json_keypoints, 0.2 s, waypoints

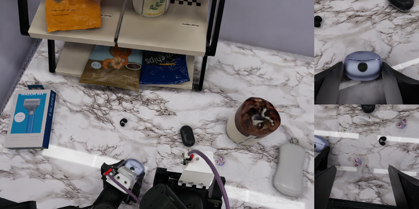R 228 -58 144, 69 8 -72, 13 -99 1, 90. L 252 90 23, 93 -26 -26, -27 -96 -1, 63. Camera 156 -5 777, 38 10 -92, 25 -97 0
{"right": {"points": [145.6, -67.2, 230.1, 221.4, -3.0, 143.1, 235.3, -112.1, 144.3]}, "left": {"points": [140.6, 120.9, 54.9, 241.0, 50.1, 22.8, 263.3, 129.8, 23.6]}}

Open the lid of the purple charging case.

{"right": {"points": [144.3, -70.6, 242.8, 217.2, -17.4, 156.5, 234.3, -83.9, 157.3]}, "left": {"points": [140.5, 122.1, 70.4, 245.6, 69.8, 37.9, 257.4, 110.2, 38.4]}}
